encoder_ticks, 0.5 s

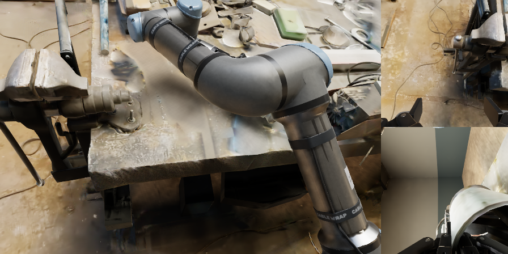R joints -77 -150 -46 -162 59 -91, 569 -457 130, -71 -70 -4, 3 2 -100, 5. L joints -45 -53 -111 -86 70 41, 375 366 369, 46 -3 -89, 1 -100 3, 87. Camera 76 0 699, 52 -28 -81, -29 -95 14
1173,343,1529,205,2715,1010,5,1540,1439,780,1068,2841,2510,87

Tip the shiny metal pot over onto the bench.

1177,233,1633,21,2721,1103,0,1540,1439,780,1068,2841,2510,87
